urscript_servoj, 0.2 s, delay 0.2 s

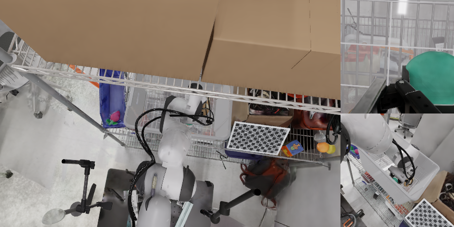R joints -2 61 -7 -71 4 121 -14, 680 -94 33, -21 -3 -98, -10 100 -1, 60. Camera 324 -40 1328, 28 5 -96, 17 -99 0
servoj([-0.0288, 1.0724, -0.1284, -1.2434, 0.0739, 2.1107, -0.2365])
rq_move(82)

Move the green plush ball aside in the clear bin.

servoj([-0.0626, 0.9800, -0.1522, -1.3305, 0.0667, 2.0837, -0.2508])
rq_move(198)
